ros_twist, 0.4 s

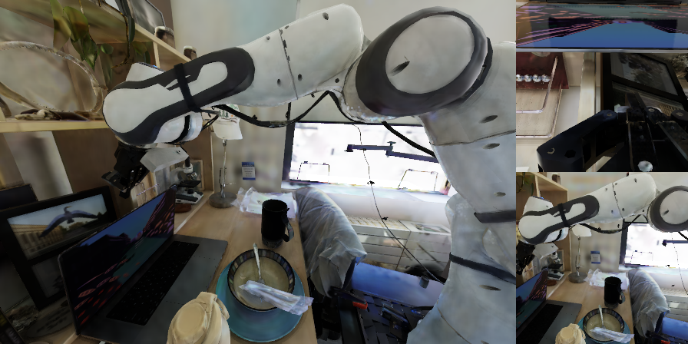R 825 11 292, 41 7 -91, -14 99 1, 0. Camera 349 313 504, 26 -92 -30, -96 -28 3

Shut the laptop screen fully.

twist: {linear: {x: -0.013, y: -0.002, z: -0.099}, angular: {x: 0.00, y: 0.00, z: 0.00}}
gripper: {position: 0.000}
